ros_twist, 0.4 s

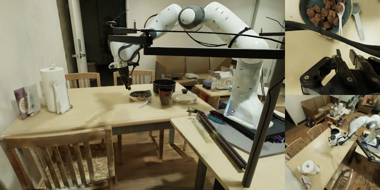R 504 499 133, 8 -23 -97, -94 -33 0, 27. Camera -621 714 509, 90 -26 -35, -28 -96 0

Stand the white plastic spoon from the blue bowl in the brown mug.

twist: {linear: {x: 0.020, y: -0.050, z: -0.108}, angular: {x: -0.19, y: -0.07, z: 0.01}}
gripper: {position: 0.028}
